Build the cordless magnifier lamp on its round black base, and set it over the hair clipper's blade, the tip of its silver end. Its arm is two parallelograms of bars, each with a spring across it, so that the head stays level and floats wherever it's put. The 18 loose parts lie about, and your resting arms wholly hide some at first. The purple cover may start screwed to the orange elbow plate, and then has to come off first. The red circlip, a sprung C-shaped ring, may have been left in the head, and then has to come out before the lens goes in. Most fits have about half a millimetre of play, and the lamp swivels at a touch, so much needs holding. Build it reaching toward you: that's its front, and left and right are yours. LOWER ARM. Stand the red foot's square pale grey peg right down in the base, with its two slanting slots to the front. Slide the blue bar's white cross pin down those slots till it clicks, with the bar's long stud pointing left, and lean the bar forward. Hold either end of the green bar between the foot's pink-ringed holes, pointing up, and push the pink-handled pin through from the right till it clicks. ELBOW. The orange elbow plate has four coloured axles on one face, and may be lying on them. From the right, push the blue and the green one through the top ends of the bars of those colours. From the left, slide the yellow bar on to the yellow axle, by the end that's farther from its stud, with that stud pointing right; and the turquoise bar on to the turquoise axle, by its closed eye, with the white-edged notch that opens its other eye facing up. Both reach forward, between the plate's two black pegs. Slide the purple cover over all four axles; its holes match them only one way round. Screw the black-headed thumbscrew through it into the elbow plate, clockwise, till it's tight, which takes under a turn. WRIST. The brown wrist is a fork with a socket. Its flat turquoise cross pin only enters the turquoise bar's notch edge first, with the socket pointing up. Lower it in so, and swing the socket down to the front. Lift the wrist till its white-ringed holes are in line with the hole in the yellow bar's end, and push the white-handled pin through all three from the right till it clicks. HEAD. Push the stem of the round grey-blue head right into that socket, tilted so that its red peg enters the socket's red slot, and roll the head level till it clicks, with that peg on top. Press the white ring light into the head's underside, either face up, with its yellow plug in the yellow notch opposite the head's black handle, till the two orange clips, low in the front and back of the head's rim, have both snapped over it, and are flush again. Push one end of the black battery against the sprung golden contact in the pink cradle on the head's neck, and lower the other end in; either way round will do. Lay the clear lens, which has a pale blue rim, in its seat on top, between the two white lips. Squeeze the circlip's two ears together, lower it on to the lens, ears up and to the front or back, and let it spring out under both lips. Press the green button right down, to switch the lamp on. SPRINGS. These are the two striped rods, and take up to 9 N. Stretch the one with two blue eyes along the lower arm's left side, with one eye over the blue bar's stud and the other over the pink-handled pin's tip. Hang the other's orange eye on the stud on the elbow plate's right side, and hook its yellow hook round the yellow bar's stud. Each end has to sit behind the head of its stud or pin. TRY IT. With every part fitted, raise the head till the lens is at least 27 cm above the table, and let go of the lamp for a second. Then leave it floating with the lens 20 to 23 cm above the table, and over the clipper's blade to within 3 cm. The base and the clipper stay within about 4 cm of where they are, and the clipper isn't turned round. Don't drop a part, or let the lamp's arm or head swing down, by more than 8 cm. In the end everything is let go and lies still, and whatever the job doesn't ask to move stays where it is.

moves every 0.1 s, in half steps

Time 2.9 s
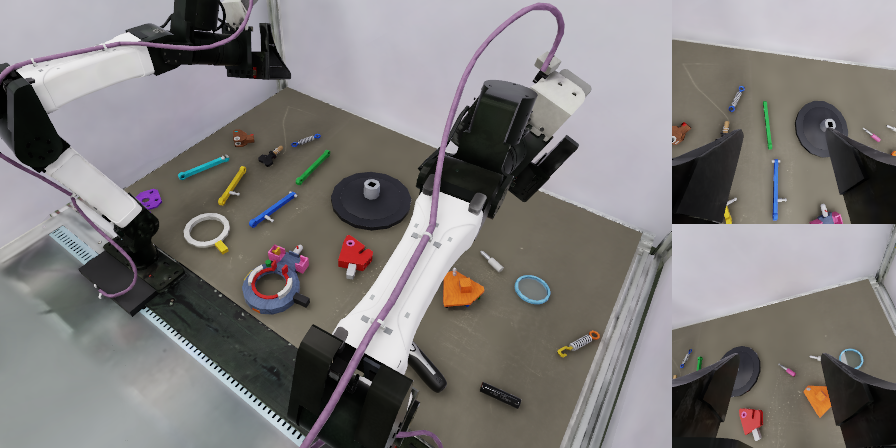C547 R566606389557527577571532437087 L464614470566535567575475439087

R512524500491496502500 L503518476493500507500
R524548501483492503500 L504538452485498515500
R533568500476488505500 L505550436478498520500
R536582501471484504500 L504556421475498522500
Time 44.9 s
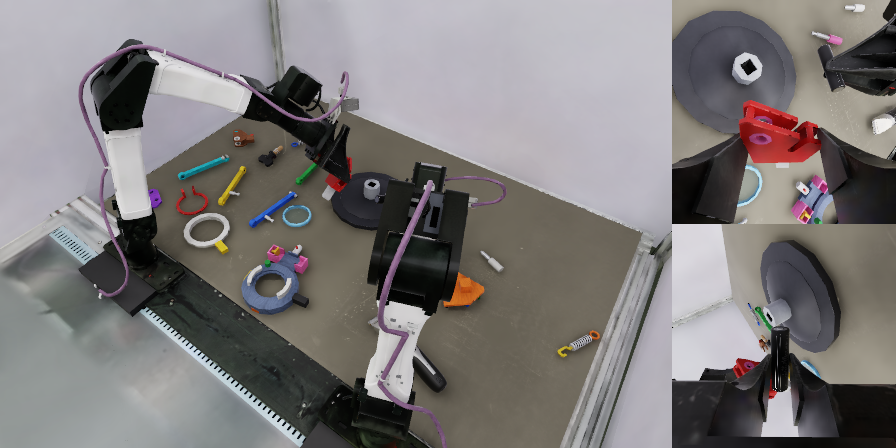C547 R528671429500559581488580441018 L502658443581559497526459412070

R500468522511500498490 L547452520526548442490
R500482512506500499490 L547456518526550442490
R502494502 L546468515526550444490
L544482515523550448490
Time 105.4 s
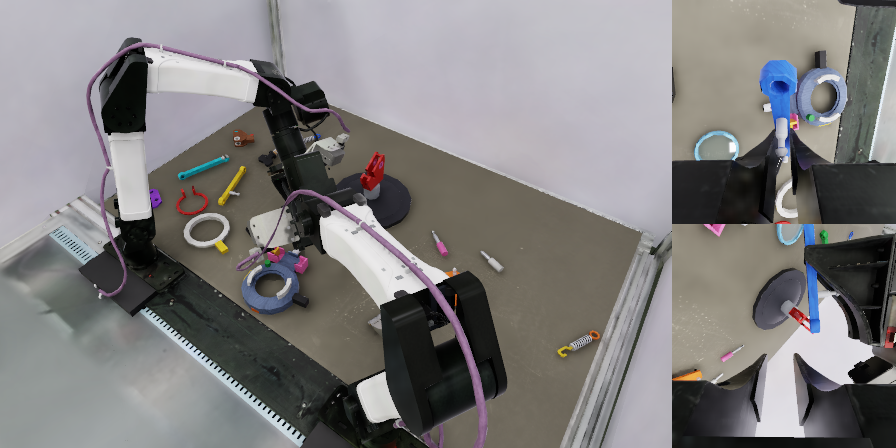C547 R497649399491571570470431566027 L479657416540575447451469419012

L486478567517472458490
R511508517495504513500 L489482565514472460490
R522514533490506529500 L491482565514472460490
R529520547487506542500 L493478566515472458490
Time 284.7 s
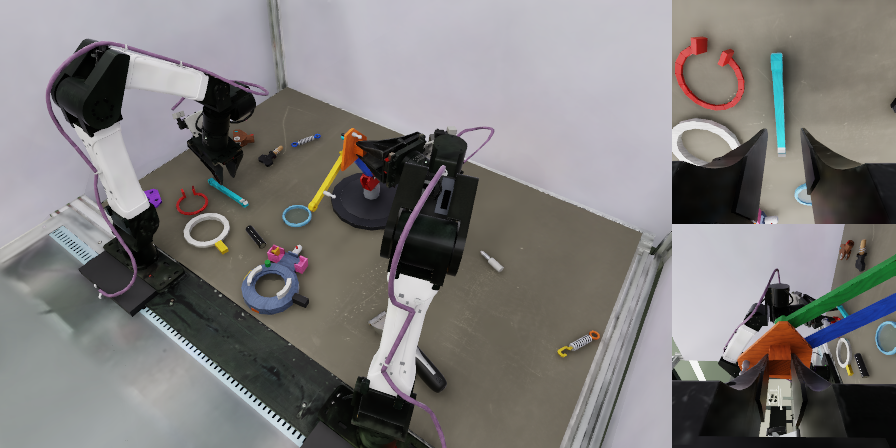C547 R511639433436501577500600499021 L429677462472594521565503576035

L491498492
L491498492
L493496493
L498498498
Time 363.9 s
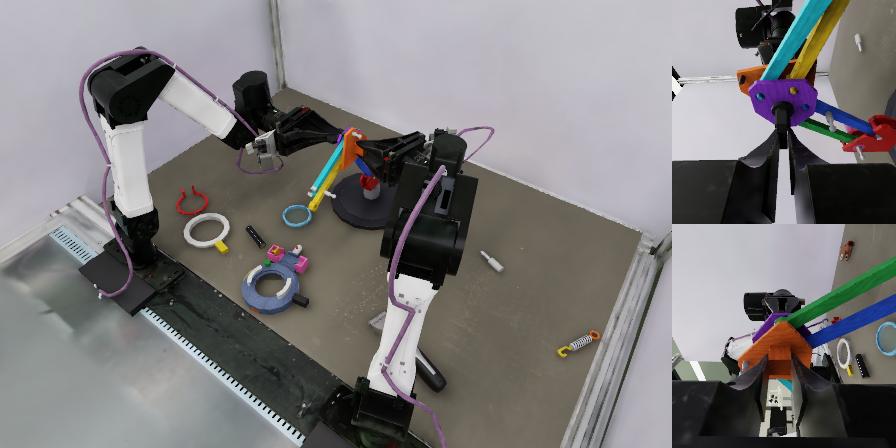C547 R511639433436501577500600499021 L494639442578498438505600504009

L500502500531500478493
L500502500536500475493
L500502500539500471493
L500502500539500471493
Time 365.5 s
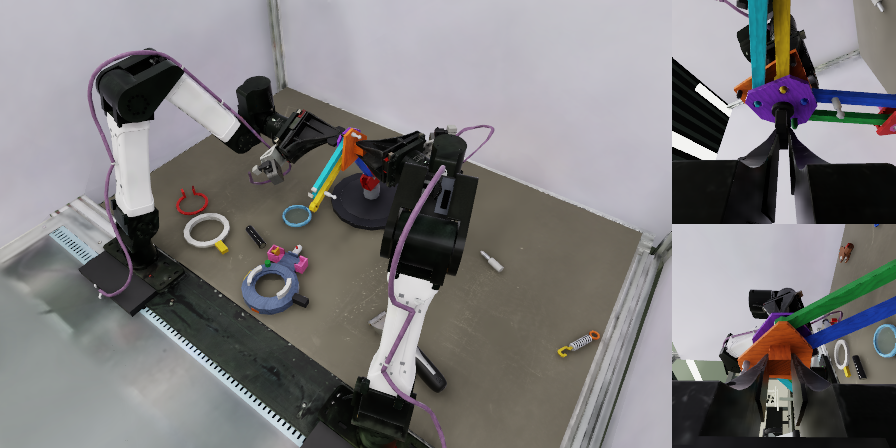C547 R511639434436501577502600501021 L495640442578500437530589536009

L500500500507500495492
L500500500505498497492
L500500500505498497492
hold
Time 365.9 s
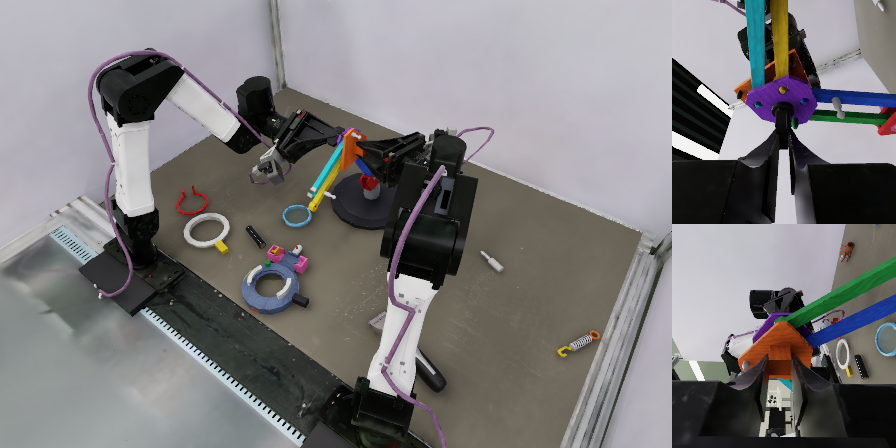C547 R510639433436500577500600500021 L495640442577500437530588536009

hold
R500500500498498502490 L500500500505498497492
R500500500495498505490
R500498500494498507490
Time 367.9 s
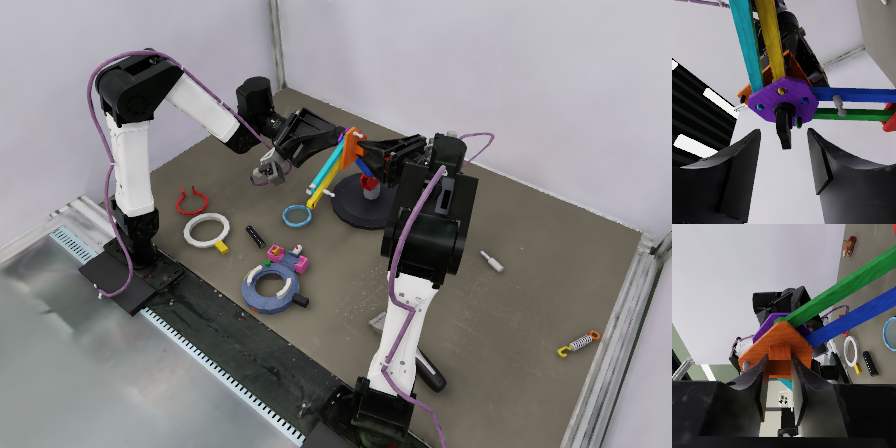C547 R511639433436501577495600495021 L494640442578500437533585541053

R500502500511500488490 L502502500495500503517
R500500500511500488490 L502504502493500505510
R500500502508500489490 L502504502493500505500
R502500502508502491490 L502504502493500507500
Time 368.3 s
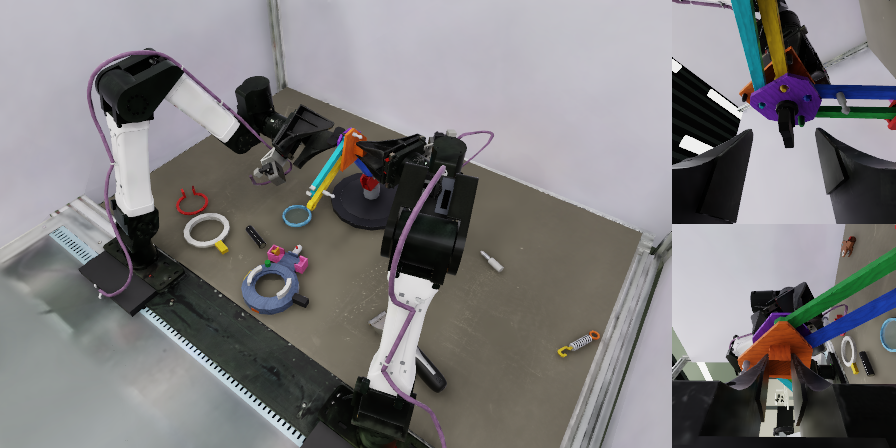C547 R510640433435500576497600497021 L494639442578500437534584542066

R502500502506502493490 L502508502490500508500
R504500503503502495490 L502508502456502534500
R504500503 L502508502423502560500
R503500505 L502508500393502582500
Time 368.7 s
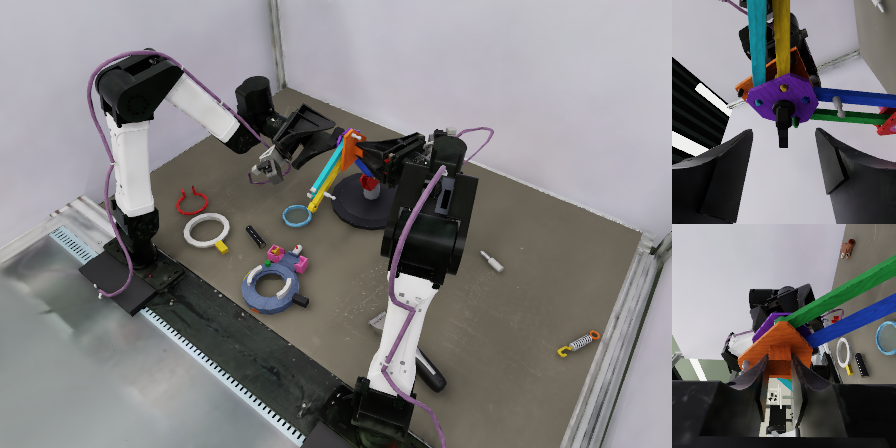C547 R510640433435500576500600500021 L494640442578499437525592530066

L500502500377502595500
L498494498369500602500
L500492500364500605500
L500490498360500606500
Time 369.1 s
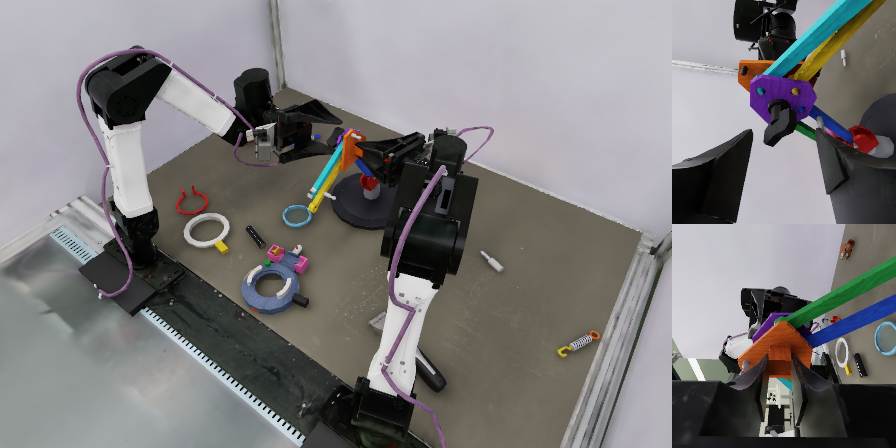C547 R510640433435501576501600500021 L494639442578498437486597480066

L498492498360500608500
L497496495355502609500
L495492495353502613500
L495492495348502614500
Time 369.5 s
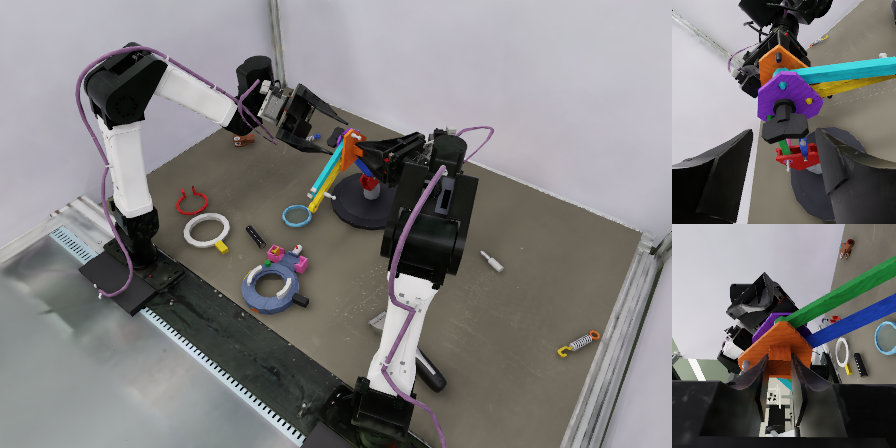C547 R510640433435501576501600500021 L495636442579497439454564438066

L495500495343502621500
L495506493338502624500
L495504493333502629500
L494498491331504631500
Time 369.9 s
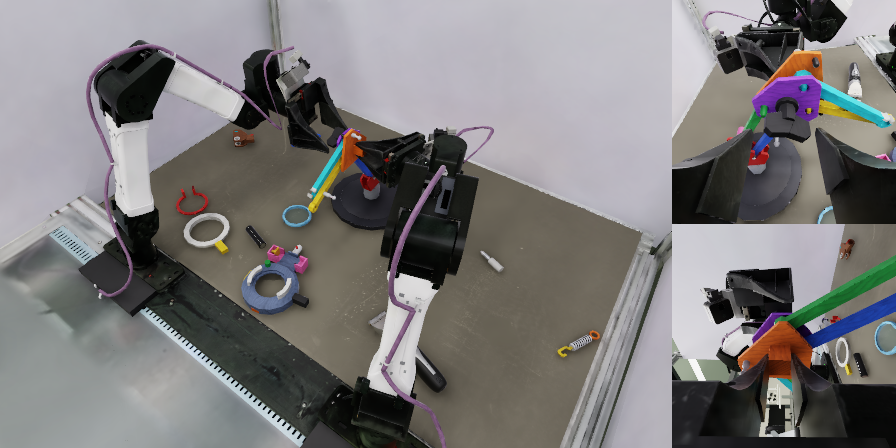C547 R510640433435501576501600500021 L496637444581498441441503419066

L493492493329504631500
L493490493329504631464
L493488493326504632464
L493484493358504608474
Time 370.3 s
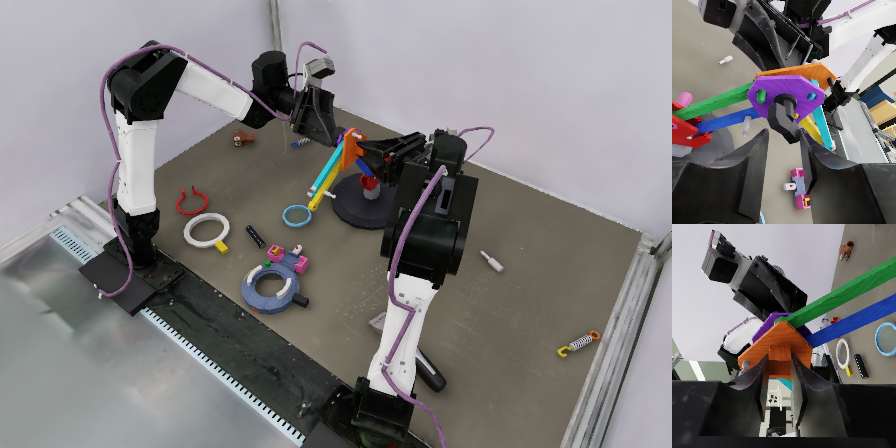C547 R511640434436501577500600499021 L496638444581499441454437438032

L498482500392502582500
L500480502423502558500
L502476502455502532500
L502472502476502518500
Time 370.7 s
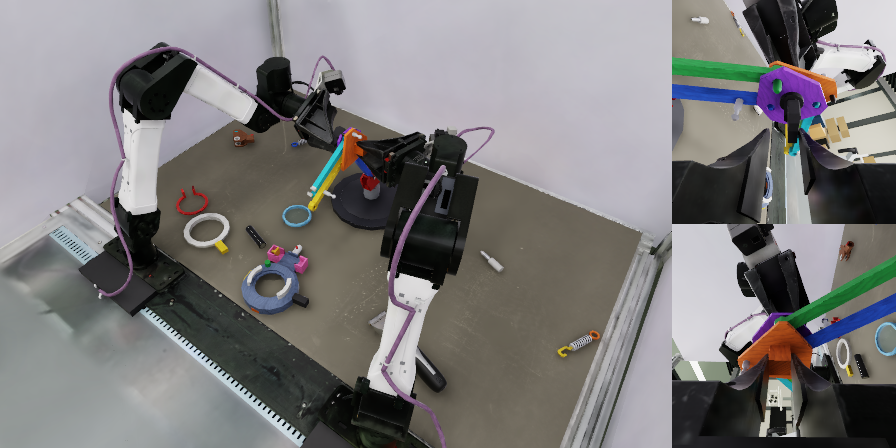C547 R511640434436501577500600499021 L496639444581501441475410465031

L504474503486502509500
L503478505488502508500
L502480502489502506500
L502484502491502506500
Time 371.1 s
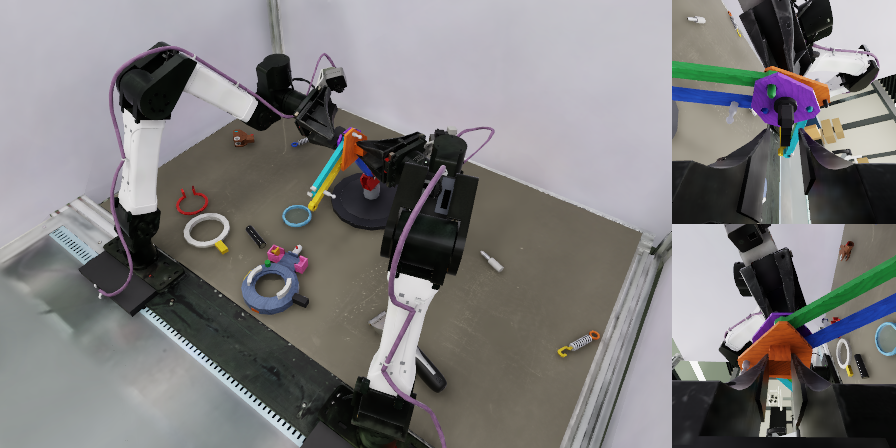C547 R511640434436501577500600499021 L497637445581500441477408467031

L500492500493502505500
L498498500495502505500
L498502500495500505500
L498504500
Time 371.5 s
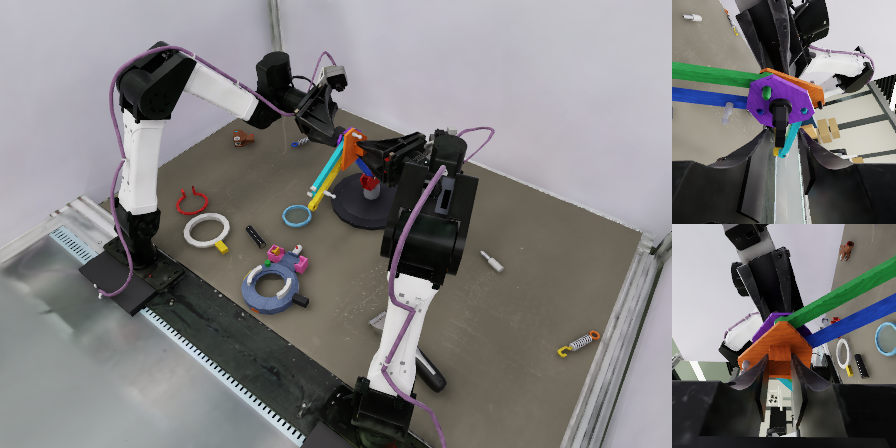C547 R511640434436501577500600499021 L497636445581500441477408469031

hold
hold
hold
hold
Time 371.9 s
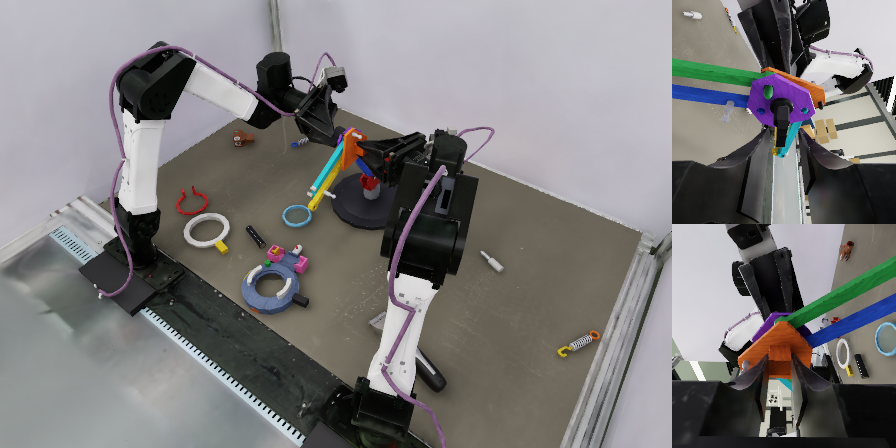C547 R511640434436501577500600499021 L497636445581500441479407471031

hold
hold
hold
L502500500509500496500
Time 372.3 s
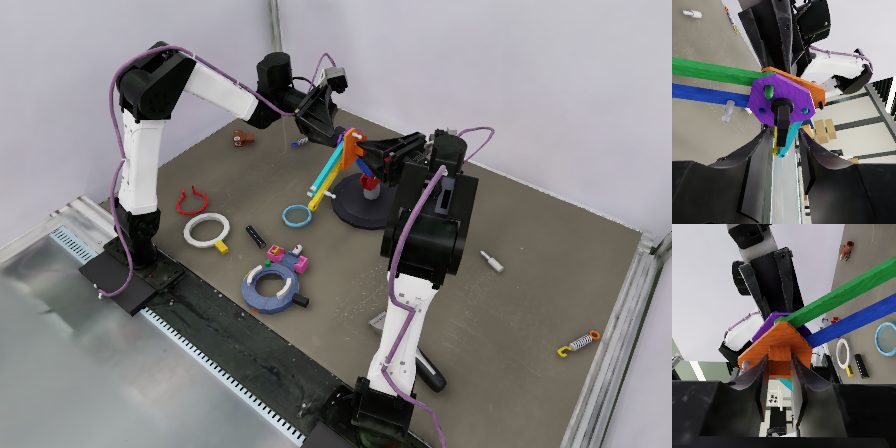C547 R511640434436501577500600499021 L497636445581501441479407471031

L504500503516500491500
L505500503523500488500
L507492504527500485500
L505488503523498486500
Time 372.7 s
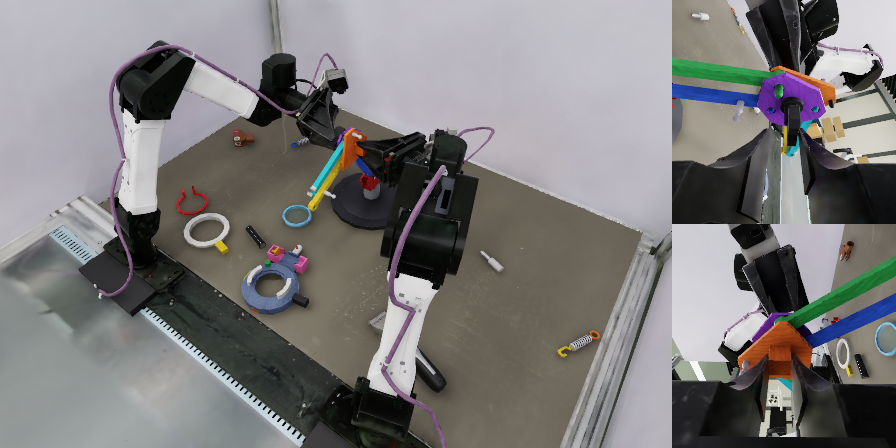C547 R511640434436501577500600499021 L497639445580503441478409465031

L502484500518498489500
L500480500514498491500
L502480500510498492500
L502480500509498494500
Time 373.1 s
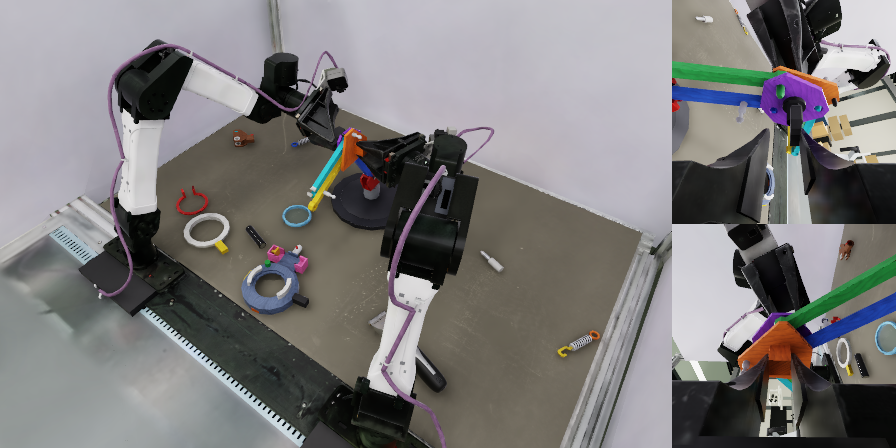C547 R511640433436501576500600499021 L497639445580503441476410462031

L502478500507498493500
L502480500507498493500
L502480500505498495500
L502486500505500495500
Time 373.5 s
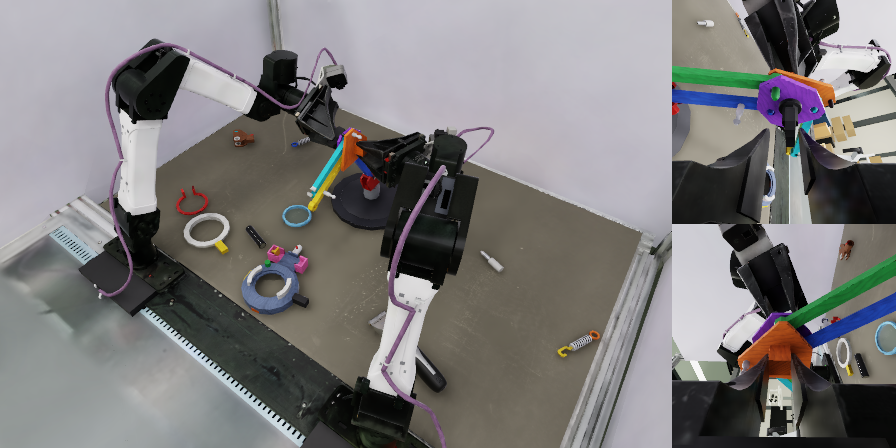C547 R511640433436501576500600499021 L497637446581504442475412460031

L500490500
L500496502
hold
hold
hold
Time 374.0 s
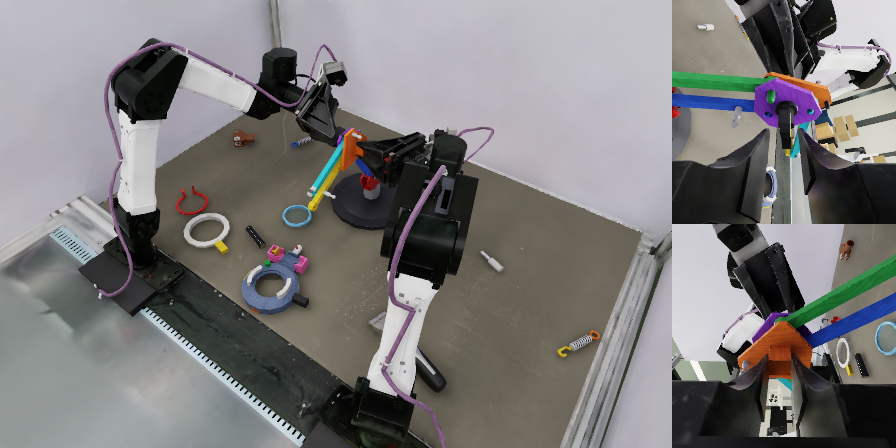C547 R511640433436501576500600499021 L497636446581503442474412459031

L500500498500500500470
L500500500500500500470
L500500500500500500480
L502506502500498500493
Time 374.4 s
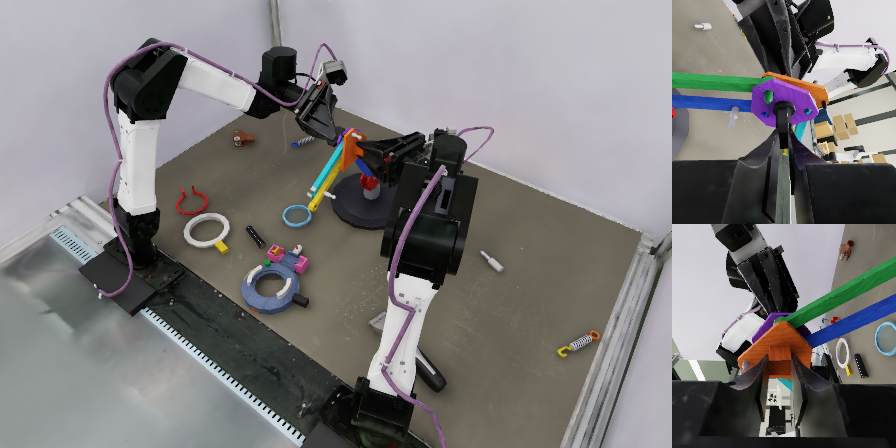C547 R510640433435501576501600500021 L497635445581503441474413459009

L502506502500498500493
L502506500500498500493
L502506500
L500506500
L500506500
L500506500
L500506500
L500506500
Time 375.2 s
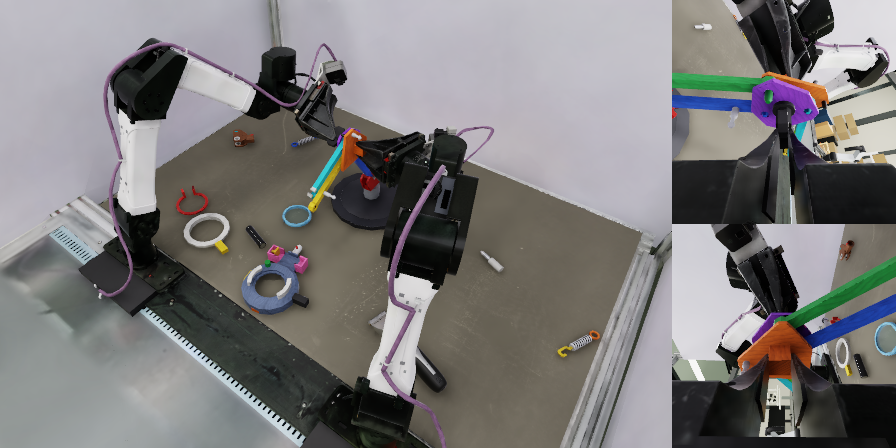C547 R510640433435501576501600500021 L497636445581503441473413459009

L500504500
L500504500
L500504500
L500504502
L500504500
L500504500
L500504500
L500504500509500494493
L500504500519500488493
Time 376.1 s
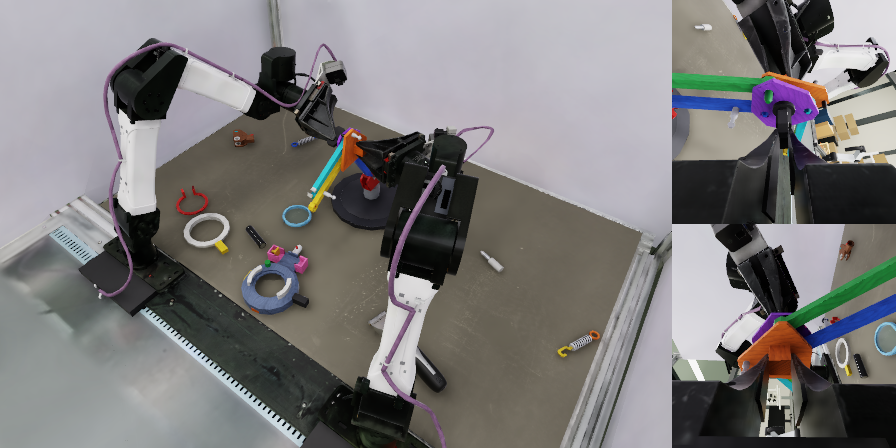C547 R510640433435501576501600500021 L497636445581503441473413459009

L500504500529502479493
L500504500536502475493
L502504502531502476493
L502504502527500479493
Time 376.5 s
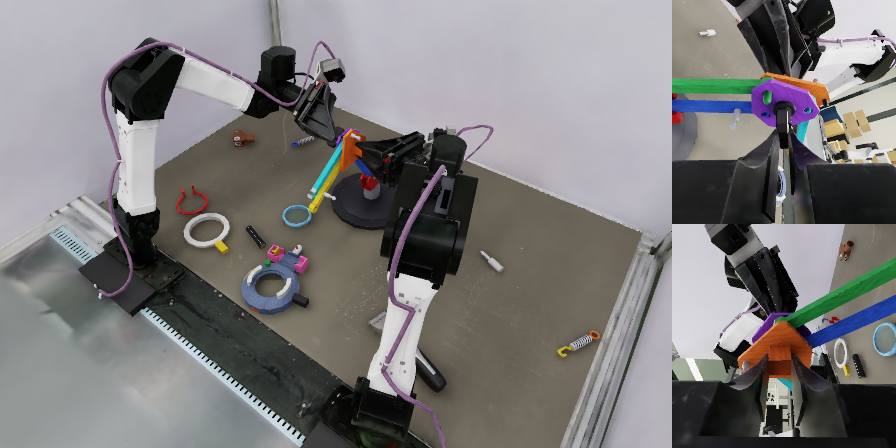C547 R510640433435501576502600501021 L497636445581503441469417453009

L502504502522500482492
L502504502522500484492
L502502502522500484492
L501504504520500484492
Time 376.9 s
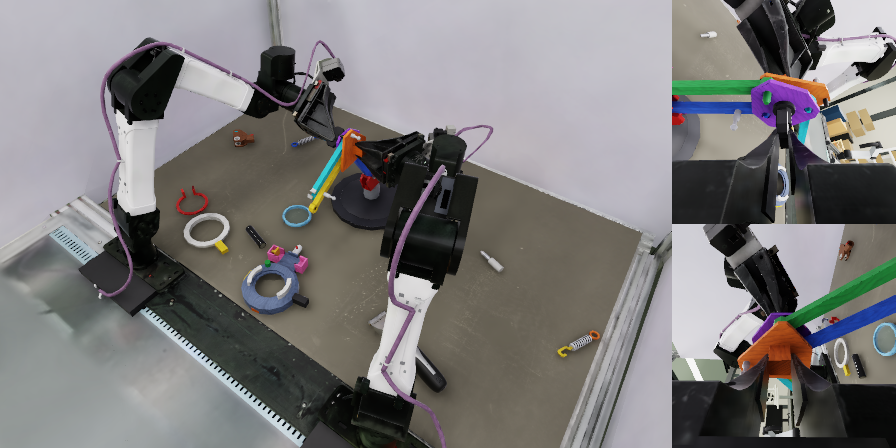C547 R510640433435501576502600501021 L497636445581503441468419452009

L501504504517500487492
L502502502515500489492
L504502503512502490492
L504504503510500492492
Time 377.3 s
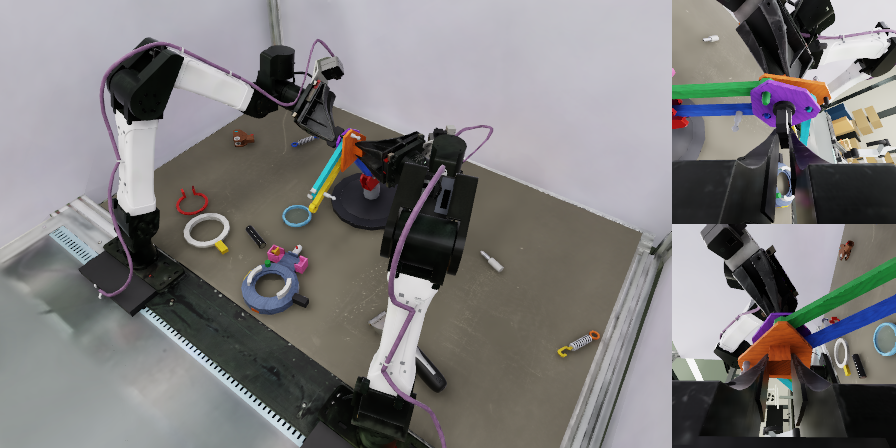C547 R510640433435501576502600501021 L497635445581503441465421449010

L502504502509500494492
L502504502507500495492
L502504502505500497491
hold
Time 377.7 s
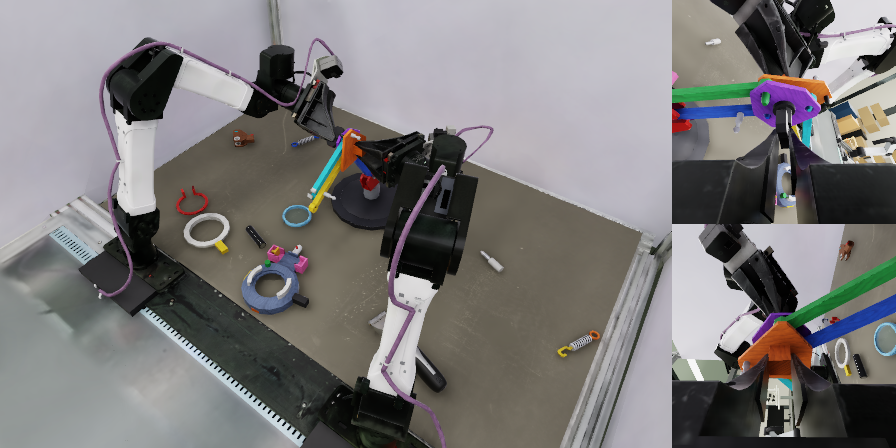C547 R510640433435501576501600500021 L497635445581503441464424446010

hold
L502504500507500493491
L502504500515500489491
L502504500522502484491
L502504502526502481491
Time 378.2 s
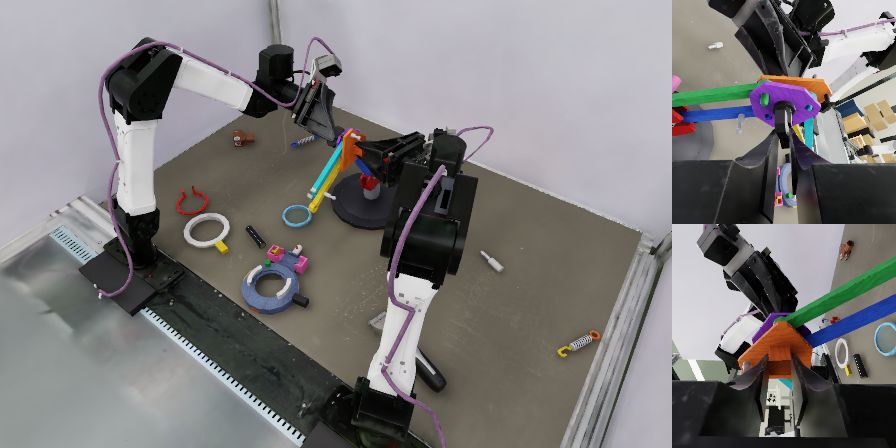C547 R510640433435501576501600500021 L497635445581502441460428443012

L502504502522500484490
L502504502514500491490
L502504500507500493490
L502504502505500497490
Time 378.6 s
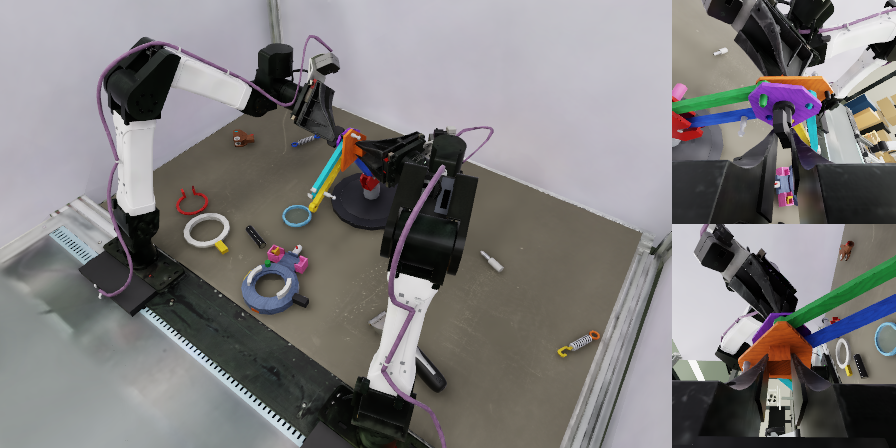C547 R510640434436501576501600500021 L496635445581502441457434439014

L502504502
L502504502
L502504500
L502504500
L502504502
L502504502
L502504502
L502504500
L502504500
L502506500502500498522
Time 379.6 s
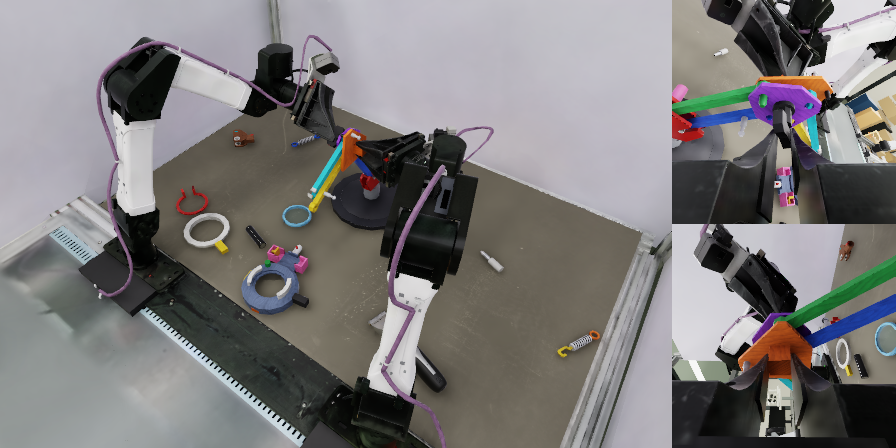C547 R510640434436501577500600499021 L496635445581502441456435438014

L502506502502500498522
L500506502500500500520
R496502497510498490490 L497502495487502512500
R496502497513498486490 L495500493483502515500
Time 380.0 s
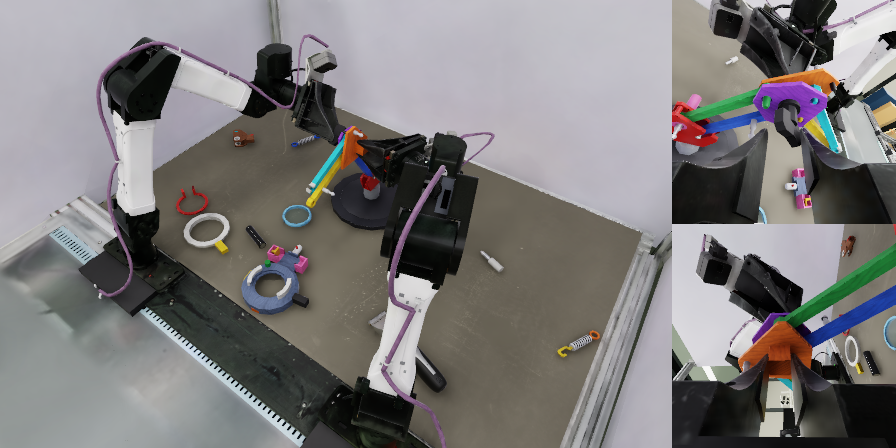C547 R511639434436501577494600493021 L497636446582502443453444432035

R496502497513498486490 L495500493481502514500
R496502497513498486490 L495500495483502515500
R496502497513500486490 L495498495485502513500
R496502497511500488490 L497498495488502510500
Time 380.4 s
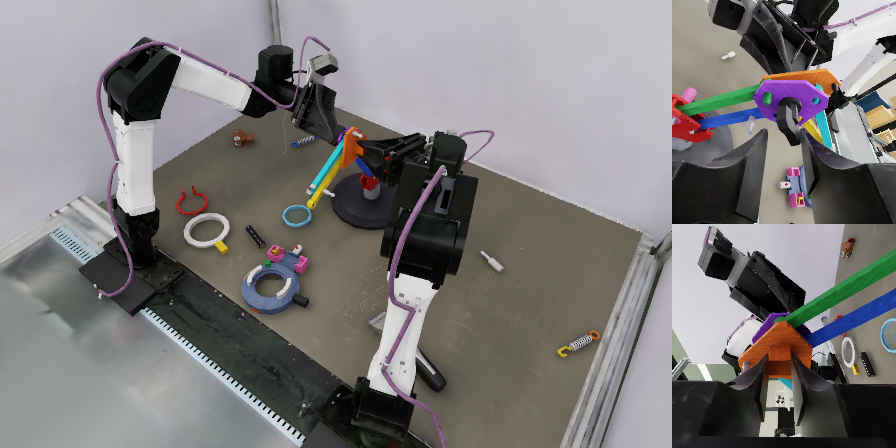C547 R511639434436501577497600496021 L497637445582503443456438435035

R498502498508500491490 L498494498493502505500
R498502498505500495490 L500492500
L500492500
L500492500
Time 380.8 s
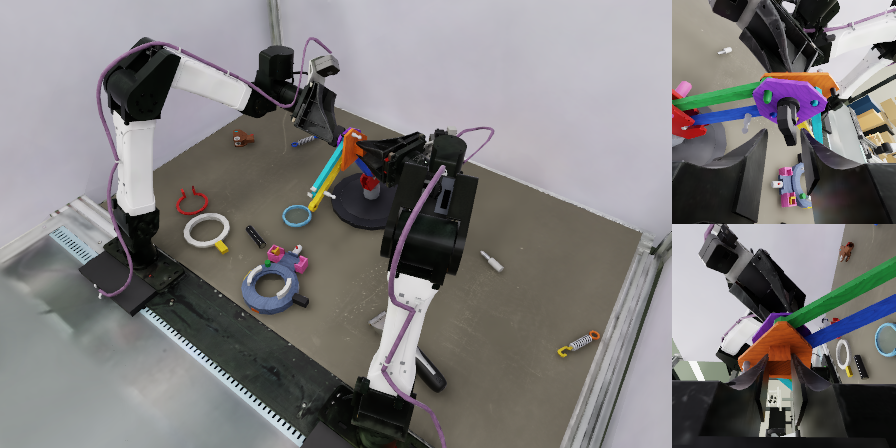C547 R511640434436501577501600500021 L497636445582503443458434437035

L500494500503502496500
L500496500
hold
hold
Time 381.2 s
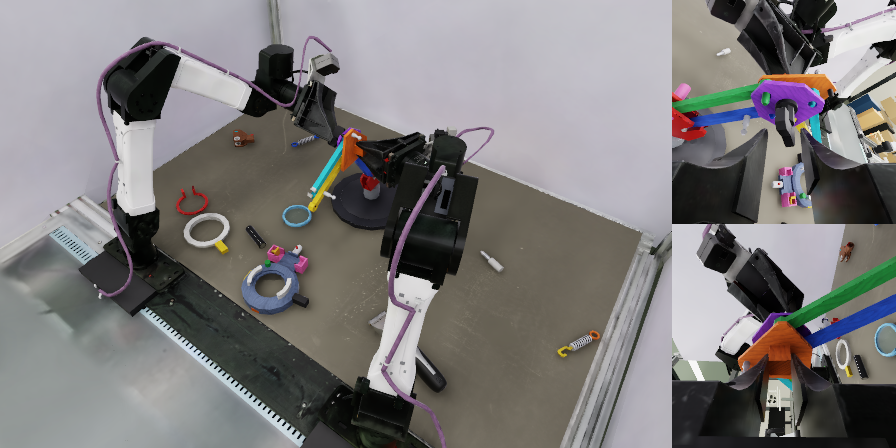C547 R511640433436500577501600500021 L497636445581503442457435437035

hold
hold
hold
hold
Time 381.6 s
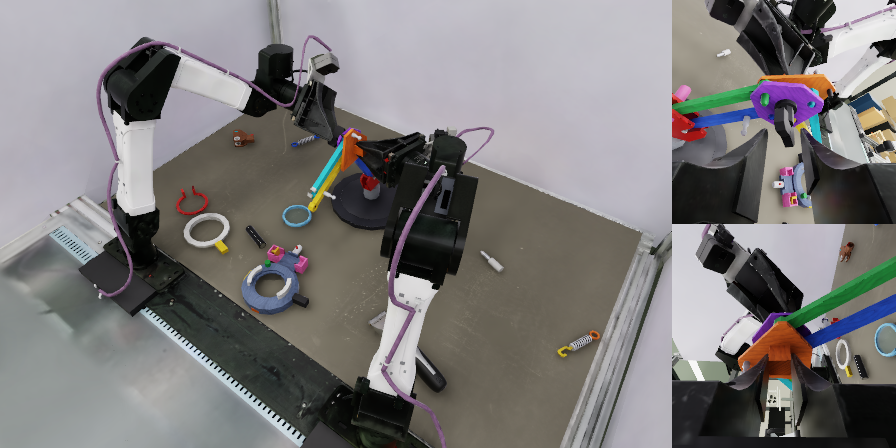C547 R511640433436500577501600500021 L497636445581502442457436437035

R504502499500496500490
R509502496500494500490
R507502495500494500490
R505502497
hold
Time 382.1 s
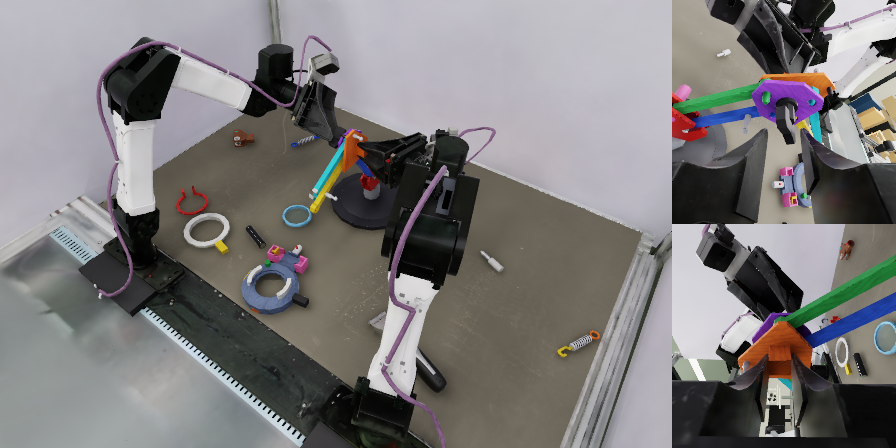C547 R511640433435500576501600500021 L497636445581502442457436437035

hold
hold
L478502520502498500500
L455504540502494502500
L443506548502494502500
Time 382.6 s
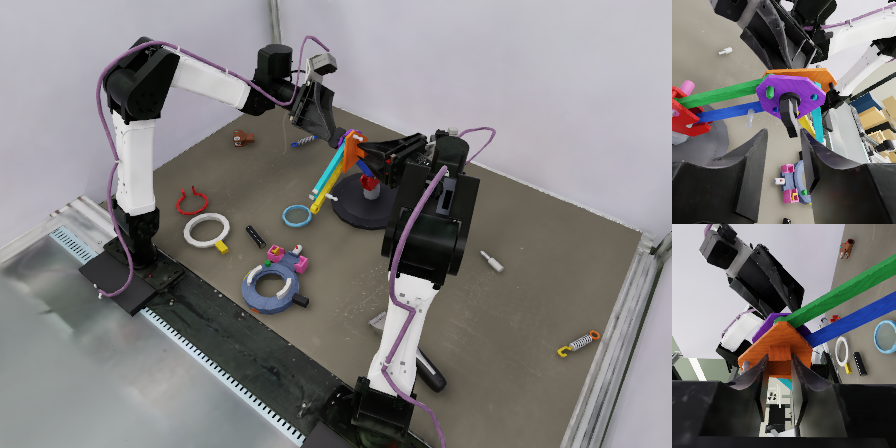C547 R511640432435500576501600500021 L494637448582503443458435436035

L437512559507482506500
L440516553513476507500
L452510535515478507500
L454514536520474510513
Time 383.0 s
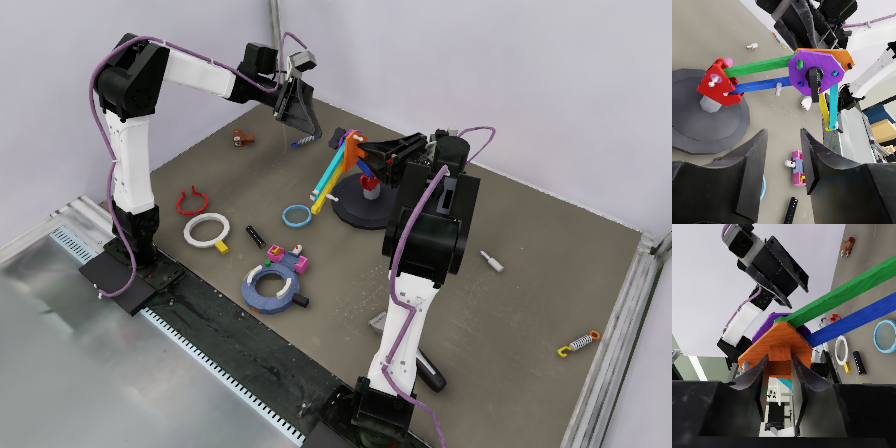C547 R511640432434500575501600500021 L486641458588508453469435431037

L453522541523470515513
L463518533520474514510
L457522542523472519500
L454524548526470524500
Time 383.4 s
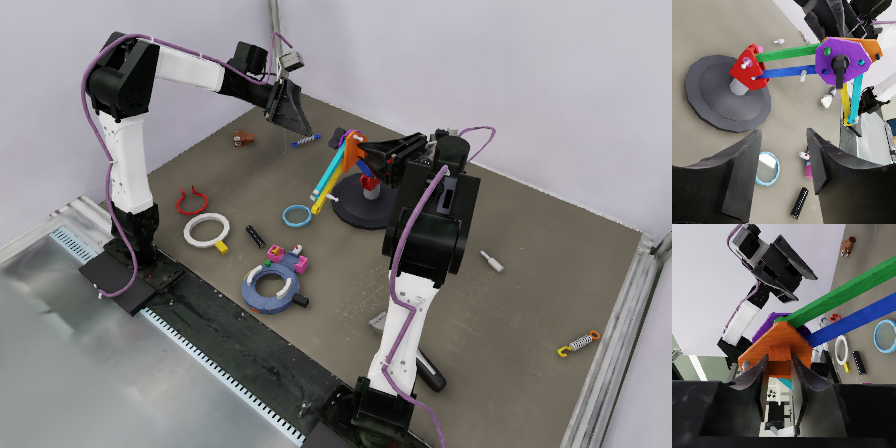C547 R511640432434500575501600501021 L480645464593517466483439423048

L462516535523478519500
L457518540526478524500
L452522547527476526500
L458514536524480523500
